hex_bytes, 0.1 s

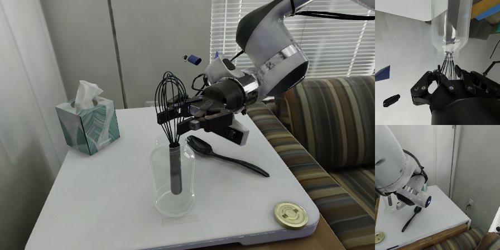R -32 223 390, -72 -1 -70, 70 -2 -72, 49. Camera 432, -1 51 86, 100 1 0

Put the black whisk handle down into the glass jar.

8208017FA800800800E24
